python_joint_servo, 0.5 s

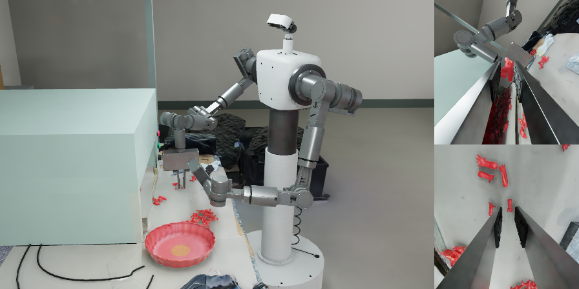R joints 150 -104 -121 -49 21 107 135, 492 -55 22, 0 0 -100, -98 18 0, 17. L joints -106 -80 111 -84 -106 73 143, 465 100 181, -6 -100 4, -54 0 -84, 18. Camera 953 1673 878, -33 -88 -34, -94 35 0
right.servo_j([2.626, -1.820, -2.117, -0.859, 0.373, 1.874, 2.351])
right.gripper.move(0.017)
left.servo_j([-1.852, -1.396, 1.944, -1.458, -1.846, 1.277, 2.487])
left.gripper.move(0.018)

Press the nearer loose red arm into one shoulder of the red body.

right.servo_j([2.625, -1.821, -2.121, -0.844, 0.374, 1.861, 2.344])
right.gripper.move(0.015)
left.gripper.move(0.000)
